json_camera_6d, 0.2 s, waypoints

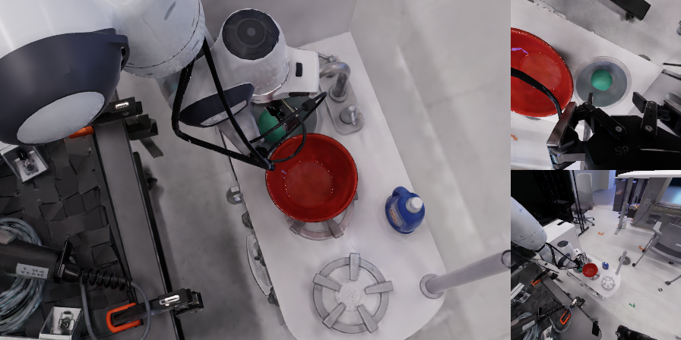R 21 -117 1120, 8 15 98, -68 -72 17, 78. Camera 1130, 0 -25 -97
{"arm": {"position": [0.021, -0.117, 1.120], "rotation": [-0.732, 0.680, -0.046, -0.677, -0.717, 0.167], "gripper": 0.078}}

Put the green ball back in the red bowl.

{"arm": {"position": [0.024, -0.106, 1.131], "rotation": [-0.785, 0.617, -0.059, -0.616, -0.767, 0.178], "gripper": 0.078}}
